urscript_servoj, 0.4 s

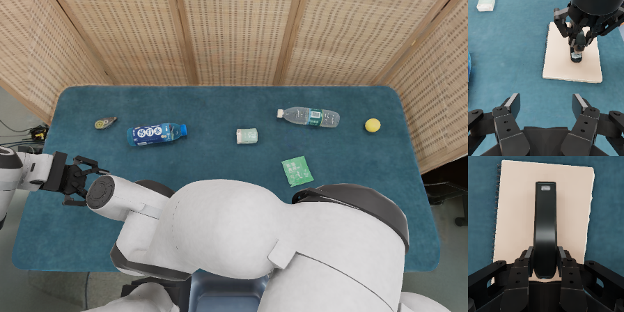R joints 41 26 21 -121 -19 136 118, 260 222 70, 0 -16 -99, -100 -6 1, 27. L joints 16 3 26 -143 -35 113 110, 331 403 149, 5 -65 -76, -100 -4 -3, 64. Camera 157 8 879, 37 2 -93, 6 -100 0
servoj([0.7104, 0.4526, 0.3723, -2.1185, -0.3377, 2.3655, 2.0565]) # right
rq_move(175) # right
servoj([0.2847, 0.0458, 0.4550, -2.5017, -0.6127, 1.9753, 1.9129]) # left
rq_move(63) # left

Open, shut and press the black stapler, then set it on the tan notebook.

servoj([0.7158, 0.4718, 0.3689, -2.1024, -0.3508, 2.3795, 2.0623]) # right
rq_move(255) # right
servoj([0.2929, 0.0488, 0.4597, -2.4857, -0.5797, 1.9584, 1.8715]) # left
rq_move(62) # left
